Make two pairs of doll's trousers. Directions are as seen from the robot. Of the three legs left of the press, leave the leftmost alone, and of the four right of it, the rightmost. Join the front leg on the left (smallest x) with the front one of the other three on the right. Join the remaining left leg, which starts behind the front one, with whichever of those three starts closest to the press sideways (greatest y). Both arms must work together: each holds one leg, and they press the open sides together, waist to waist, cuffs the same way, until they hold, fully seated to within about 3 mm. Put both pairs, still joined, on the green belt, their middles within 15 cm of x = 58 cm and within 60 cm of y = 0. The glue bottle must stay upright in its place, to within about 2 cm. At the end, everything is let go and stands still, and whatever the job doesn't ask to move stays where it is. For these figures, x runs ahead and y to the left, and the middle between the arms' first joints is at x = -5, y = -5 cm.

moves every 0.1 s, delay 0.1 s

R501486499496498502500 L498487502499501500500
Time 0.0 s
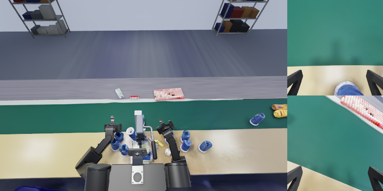C550 R545776392498561579586461532099e579781292 L433780388500582558600499502100e386764307

R501472497492496505500 L497470505500503500500
R507446502494494505500 L497451509501510500500
R511436501492492505500 L494437508500516500500e465448526
R519442495490489502500e583428538 L492437501499523502500e458437521
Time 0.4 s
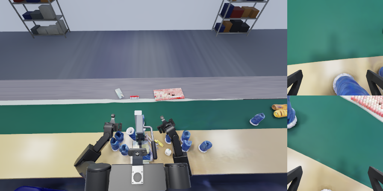C550 R545764389484575564586478547099e589771300 L435770387511587548599494488100e381756311

R524451489488485500500e604399523 L495443493497530506500
R541473473485479487500 L504460481494533506500
R540483470486476488500 L507468477494535508500e473434510
R536495466483474490500e544423480 L507475471494536510500e478432510
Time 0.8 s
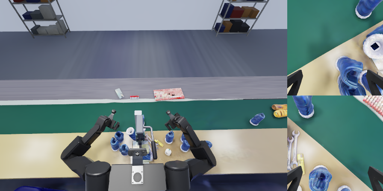C550 R554748379468585542566488574099e617739306 L438755378526593526581494441100e368732317

R547497467485474485500e538415480 L506478471496536512500
R553493468487475483500 L511484468496537512500
R547495467487475484500 L512486467497537513500
R539497469489477485500 L509485470499532512500e505442517
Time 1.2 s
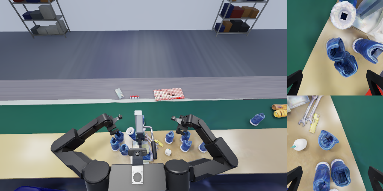C550 R568745367475596516531492595099e628713301 L442750366521597507544497410100e365712322

R538497472492481486500 L508486474500528511500
R527498479494487490500 L506491480500521507500
R518500485495492494500 L508493486501515504500
R509501491497496498500 L508495492501508502500e506484507
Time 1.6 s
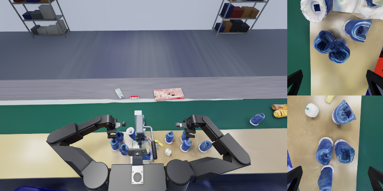C550 R580744358490599503503497600099e630694299 L444746358509600500512499401100e367696327

R506502496 L506494496502504500500e504488504
R504502497 L504495498
R503503496 L503497498
R503503497 L503497498
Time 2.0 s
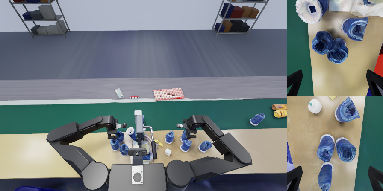C550 R581743357492600502500498600099e630692298 L445745357508600500508499400100e368694328

R503503496 L503497498
R503501498 L502497499
R501501498 L502498500
hold
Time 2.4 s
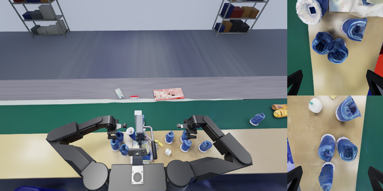C550 R582744356492600501501499600099e630692297 L445745356508600501507500400100e368693328

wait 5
R501504498501511504500 L503503496499508499500
R503508497501522508500 L505507492499516498500
R510514492502531510500 L507513491499521497500
R507514493506536512500 L508518489498525497500e509495510
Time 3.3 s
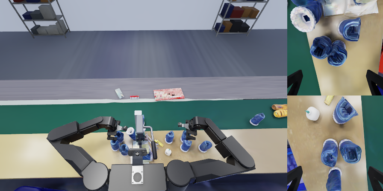C550 R582747356482598505525500597099e631691291 L448745353511599500487501401100e369693330

R508516489508538512500 L508524487496526497500e513495515
R506517487509539511500 L506520490498528499500
R504520483509538509500 L509516493499528498500
R500522482511537508500 L510519491497528497500
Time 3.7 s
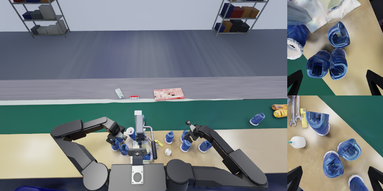C550 R588753356476589539583498556099e632686273 L452752347513599492441501420100e374693336

R497522481512536507500 L511523487494528497500e520516521
R494522480512536506500 L512522489495527497500e522519521
R489520482511531504500 L510518490496524499500
R485518485509525502500 L510518490495521499500
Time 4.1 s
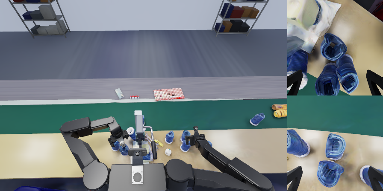C550 R595759353501576565600497502099e631683269 L455759341511598482414500448100e381697343

R480514493506514503500 L508513494496514498500
R480508497504506502500 L507510498497507498500
R492500500503504500500 L502507500
R491499503 L502506501
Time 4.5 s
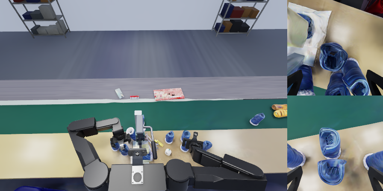C550 R593764349517571569597499476099e632688279 L458762338508597476405500467100e386703348

R492497505501497501500 L502504502
R493497504 L502504501
R496496505 L501504501
R496497504 L501504501
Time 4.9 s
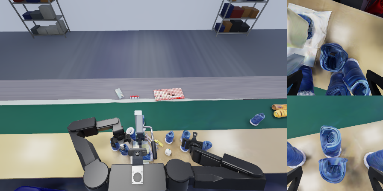C550 R592764349517571568597499477099e632689281 L458762338508597476405500468100e387704348

R496497504 L501504501
R496498503 L500502501
R498498502
hold
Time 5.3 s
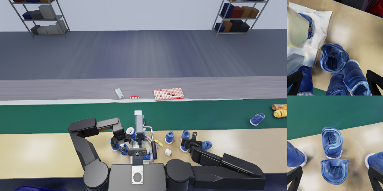C550 R591764350516571569598499478099e632689281 L458763339509597475406500466100e387705348

hold
hold
R500511502500501500500 L500512500
R500522504500502500500 L499523501
R499535501497502501500 L500529497
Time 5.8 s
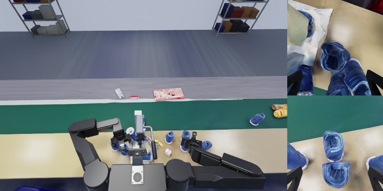C550 R590764351515568572598501478099e632690283 L458766339509597476406500467100e386708347

R504540497496502499500 L501529499
R507537495496502498500 L502524500
R505534494496502499500 L502520499
R505525494496502500500 L502513500
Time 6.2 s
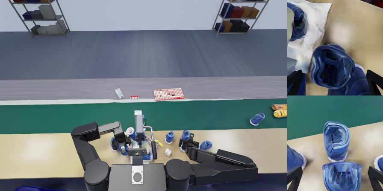C550 R589776353516568572597501477099e631695292 L457779340508597476406500466100e387719345

R505520494496501499500 L502508498
R506513495 L502504498
R504511494497501500500 L501501498
R504508494
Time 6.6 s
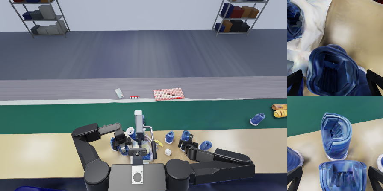C550 R590779353516569571597501477099e631697295 L458781339509597476406500466100e387721345

R506507494497501499500
R506508494497501499500 L501499499
R506507494 L501499499
R504505495
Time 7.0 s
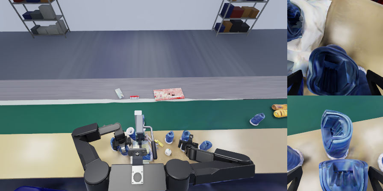C550 R590780352516570570597501477099e631697295 L458781339509597475406500466100e387721345

R502503497
R502501499
R502501499
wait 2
R501500499500501500460 L500499500501500500460
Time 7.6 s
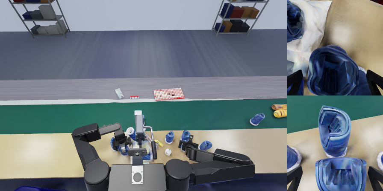C550 R590781352516570569597500477099e631697295 L458781339509596475406500466100e387721345

R501500499500501500460 L500499500501500500460
R500500500500500500460 L500500501500500501460
R500500500500500500460 L499500501500500501460
R500500500500500500460 L500500501501500500460
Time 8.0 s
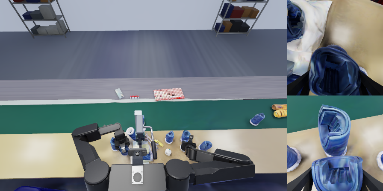C550 R590781351516570569597500477062e631697295 L458781339509596475406500466068e387721345

R500500500500500500460 L500500500500501500460
R500500500500500500460
hold
hold
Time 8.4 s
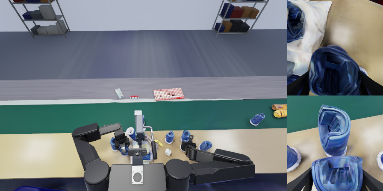C550 R590781351516570569597500477062e631696293 L458781339509596475406500466068e387718346

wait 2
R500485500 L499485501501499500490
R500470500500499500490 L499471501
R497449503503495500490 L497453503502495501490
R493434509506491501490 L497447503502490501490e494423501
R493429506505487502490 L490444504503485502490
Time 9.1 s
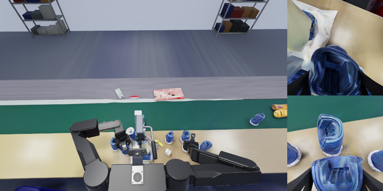C550 R592768350514573567598498482055e631689281 L461766339512596475409500459068e387700347

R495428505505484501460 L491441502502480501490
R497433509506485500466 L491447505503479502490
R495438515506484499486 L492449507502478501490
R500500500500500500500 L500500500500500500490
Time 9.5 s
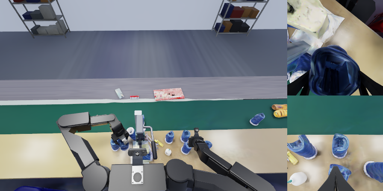C550 R587745350493574567600502509000e629680261 L460742341517596479426499433068e385676343

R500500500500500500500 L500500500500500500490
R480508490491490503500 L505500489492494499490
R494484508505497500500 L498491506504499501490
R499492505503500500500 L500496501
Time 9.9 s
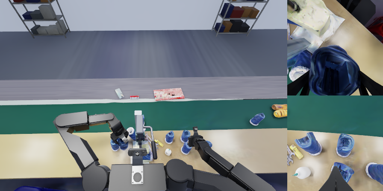C550 R587746349492575565600502509000e629679259 L460743340516597480425498433068e385672341

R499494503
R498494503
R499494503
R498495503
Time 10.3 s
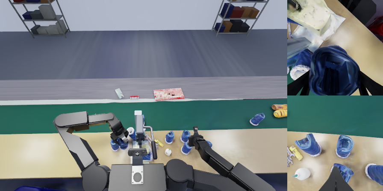C550 R587746350493575566600502509000e629680259 L460743340516597479425498433068e385671341

R499497501
R499499501
R500499500
R499499500
R503513498502510499540 L495483517501487499490
R507527496504520499540 L491466533502475499490
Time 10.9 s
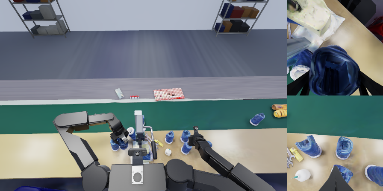C550 R589744351497572569600500504005e629681261 L460742340517596478427498432068e384670340

R493545488499520502540 L487473556505471501490
R488548486498520502540 L490490561502473500490
R488536491499513501540 L492504562499474501490
R490521499501506500538 L493504563499475500490
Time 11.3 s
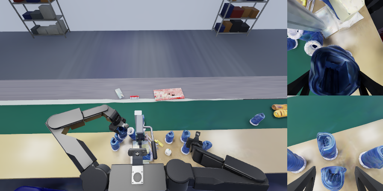C550 R592760348523569569594501467075e632688278 L456732362525596491461501408068e383663335

R498510499500504500521 L495505563499476501490e512509516
R500506500499501499508 L496507562499475501490e514512519
R500502502 L498516557499476500490
R498504501 L498519552499477499490
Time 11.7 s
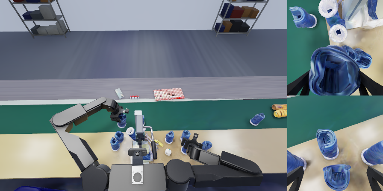C550 R592761347527568569593502463095e632690284 L454732384525597499491502400068e386665339

R499503502 L498534540498477500490
R499503502 L497548532497476500490
R500503500 L498562519496478501490e504537518
R500502499 L499567515497479501490e504542517
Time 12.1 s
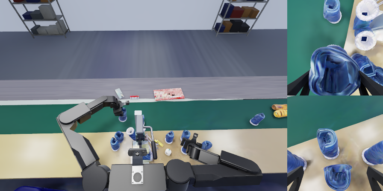C550 R592762347526568568593502463095e632690285 L452743401526596510527502404068e390671345

L503566510496480499490
L503562512497480500490
L504555511498484500490
L502553506497488501490
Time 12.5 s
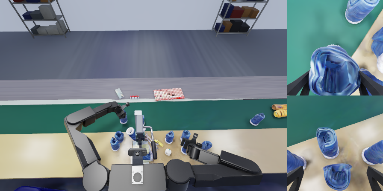C550 R592762347526568568593501463095e632690285 L452765408523596516556501417068e392685350

L500544501498492502490e507531508
L500535499498496501490e504527505
L504522497
L502514499
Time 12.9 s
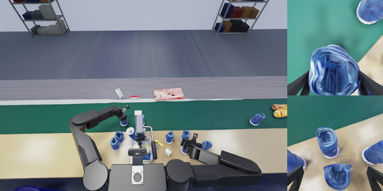C550 R592762347526568568593501463095e632690285 L451779410519597517564500423068e394693353

L505508499
L505508497
L505508497
L504508497
L504508497
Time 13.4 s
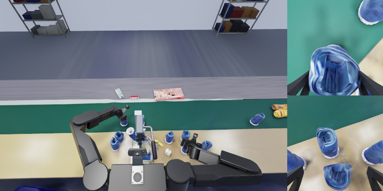C550 R592762347526568568593501463095e632690285 L451780410520597517565500424068e395695353

L503507497
L501503499
hold
hold
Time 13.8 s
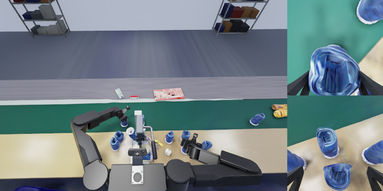C550 R592762347526568568593501463095e632691286 L452781410520597516564499424068e395696353

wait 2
R500511500500499500500
R501522501500498500500
R503533497497499500500
R504534497497499499500
R503530497
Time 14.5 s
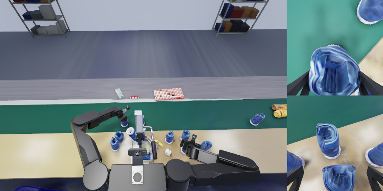C550 R592771348524567570594502466095e632693290 L452781410520597516564499423068e395696353

R503527497
R503519497
R503515496
R501508497
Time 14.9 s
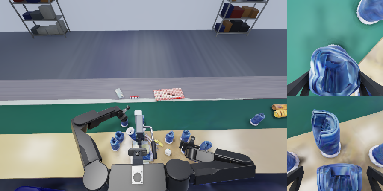C550 R592778349525567570594501466095e631696295 L452781410520597516564499423068e395696353

R500505497
R500503497
R500502497
R501502496
R500502496
R501502497
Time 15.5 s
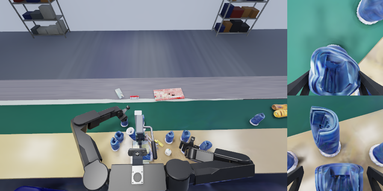C550 R592779348525568569594500466095e631697295 L452781410520597516564499423068e395696353

hold
hold
hold
R500500500500501500460
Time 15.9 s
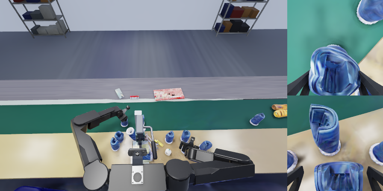C550 R592780348525568569594500466095e631697295 L452781410520597516564499423068e395696353

R500500500500500500460
R500499501500500500460
R501499501501500500460
R499499501501500501460
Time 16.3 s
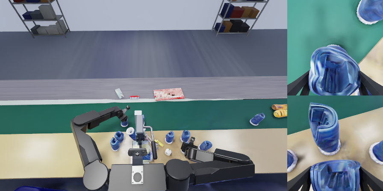C550 R592780347524569568594501466067e631697295 L452781410520597516564499423068e395696353

R501499500500500500460
hold
hold
hold
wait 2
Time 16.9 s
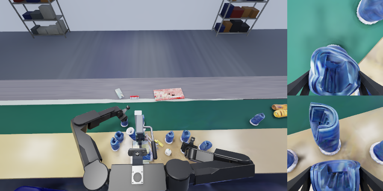C550 R592780347524569568594501466067e631697295 L452781410520597516564499423068e395696353

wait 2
R499484500
R499469500500499500490
R496448503503494501490
R493437504504490501490
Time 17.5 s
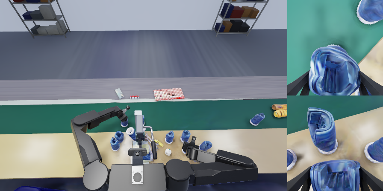C550 R593774347524571567595499468067e631693288 L452781410520597516564499423068e395696353

R495432499503488501490
R494432499503483501490
R495437504504483500490
R496442511505484498490
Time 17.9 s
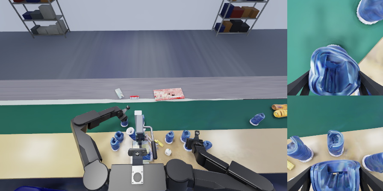C550 R591749346507571570599500489067e630682264 L452781410520597516564499423068e395696353

R483457528504482499490
R481468538505484498490
R468482549504481500490
R459490554503480500490
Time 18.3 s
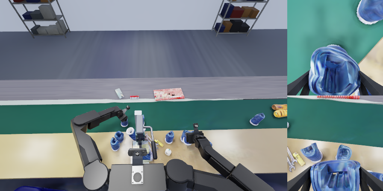C550 R583735354490570570599499515067e629681260 L452781410520597516564499423068e395696353

R458494557502481500490
R457494556502481501490
R460493555502481501490
R462493556502482501490
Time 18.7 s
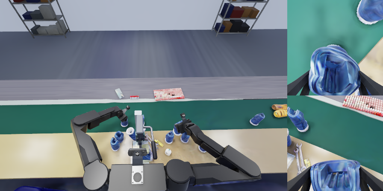C550 R562735375468571563588498547067e631692290 L452781410520597516564499423068e395696353

R465500555502483501490
R466508552502483502490
R472523546501484501490e483526550
R476535542500484500490e480528546
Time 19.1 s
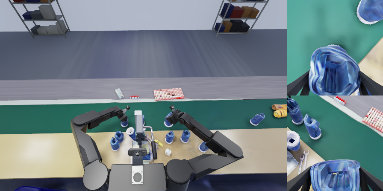C550 R547737393451569554571495571067e625701312 L452781410520597516564499423068e395696353

R478550536497484501490
R481553535498484501490
R483558534497485500490
R483561533497486499490
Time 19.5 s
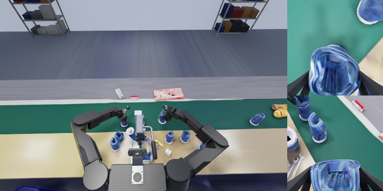C550 R538753404439569540551495586067e617710327 L452781410520597516564499423068e395696353

R484555529497489500490
R487550524497491500490e466525532
R494539516498495499490e475520521
R496528513498500501490
